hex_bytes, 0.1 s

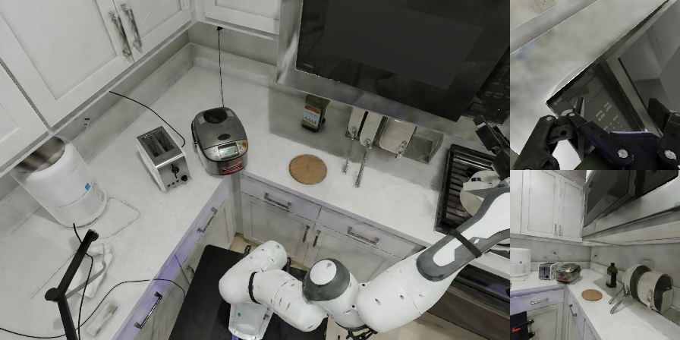R 602 559 598, -9 -9 99, -83 -54 -12, 83. Camera 1194, 0 78 62, 100 0 0

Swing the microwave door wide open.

8078078007DD8227760EA
